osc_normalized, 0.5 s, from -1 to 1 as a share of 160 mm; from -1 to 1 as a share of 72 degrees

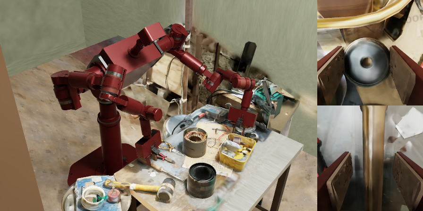R 532 -182 37, 17 1 -98, 10 -99 1, 38. L 733 281 37, 6 -32 -94, -98 -21 1, 40. Base. Camera 1453 -1154 1283, -55 61 -56, 74 67 0

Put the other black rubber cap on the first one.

[-0.035, 0.000, 0.438, 0.008, -0.002, -0.005, -1.00, 0.347, 0.346, 0.156, 0.007, -0.005, 0.243, 1.00, 0.000, 0.000, 0.000]
